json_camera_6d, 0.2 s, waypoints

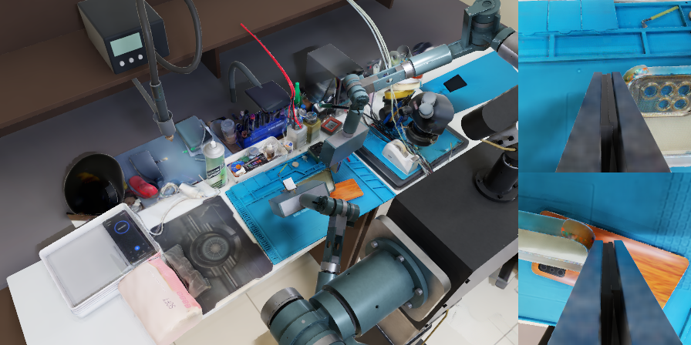R 242 -15 1350, -10 64 76, 77 -44 47, 0. L 78 66 1300, -30 -5 95, 89 -38 26, 0. Camera 1146, 0 -63 -78
{"right": {"position": [0.242, -0.015, 1.350], "rotation": [-0.634, -0.632, 0.445, 0.766, -0.440, 0.468], "gripper": 0.000}, "left": {"position": [0.078, 0.066, 1.300], "rotation": [-0.353, -0.922, -0.161, 0.886, -0.384, 0.259], "gripper": 0.000}}

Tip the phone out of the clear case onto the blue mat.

{"right": {"position": [0.205, 0.006, 1.339], "rotation": [-0.661, -0.603, 0.447, 0.744, -0.448, 0.495], "gripper": 0.000}, "left": {"position": [0.046, 0.082, 1.283], "rotation": [-0.441, -0.897, 0.021, 0.865, -0.418, 0.278], "gripper": 0.000}}
